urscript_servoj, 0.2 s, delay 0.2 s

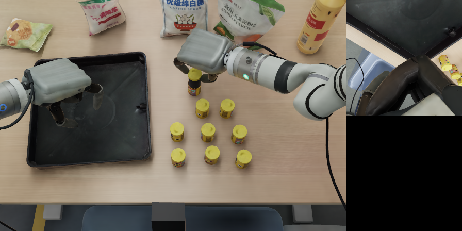R joints 67 -94 -5 -62 -86 43 -9, 439 -35 86, -12 19 -97, 42 90 13, 28, tips -19 95 120, -35 120 143, -32 75 86, -48 77 74, -62 75 62. L joints -54 -61 16 -102 90 52 -10, 310 185 158, -30 -31 -90, 71 -71 0, 44, tips 4 90 125, 20 129 145, 21 76 82, 37 80 72, 54 79 61. Camera 6 -17 867, 39 3 -92, 2 -100 -3
servoj([1.1707, -1.6364, -0.0891, -1.0806, -1.4974, 0.7539, -0.1557]) # right
rq_move(186) # right
set_thumb([-0.019, 0.095, 0.120]) # right
set_index([-0.035, 0.120, 0.143]) # right
set_middle([-0.032, 0.075, 0.086]) # right
set_ring([-0.048, 0.077, 0.074]) # right
set_little([-0.062, 0.075, 0.062]) # right
servoj([-0.9362, -1.0565, 0.2822, -1.7765, 1.5686, 0.9050, -0.1758]) # left
rq_move(147) # left
set_thumb([0.004, 0.090, 0.125]) # left
set_index([0.020, 0.129, 0.145]) # left
set_middle([0.021, 0.076, 0.082]) # left
set_ring([0.037, 0.080, 0.072]) # left
set_little([0.054, 0.079, 0.061]) # left

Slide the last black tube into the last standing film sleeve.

servoj([1.1668, -1.6575, -0.0954, -1.0503, -1.5076, 0.7591, -0.1411]) # right
rq_move(202) # right
rq_move(135) # left
set_thumb([0.003, 0.090, 0.125]) # left
